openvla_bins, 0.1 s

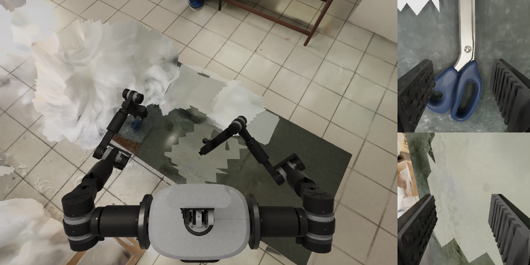R 29 107 1343, -50 44 74, 63 -40 67, 41. L -390 -101 1530, 1 39 92, 96 25 -11, 44. Camera 1414, -1 -39 -92

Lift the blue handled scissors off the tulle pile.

128 128 128 128 128 128 132 128 128 133 127 128 126 140
